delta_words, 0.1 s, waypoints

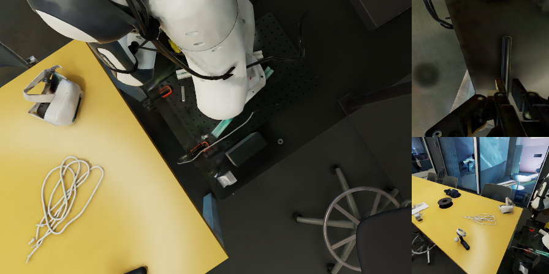R -215 981 296, 13 99 4, 29 0 -96, 16. Camera 997, 0 100 2, 100 0 0

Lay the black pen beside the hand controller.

R away 1 tipright 1 close 16
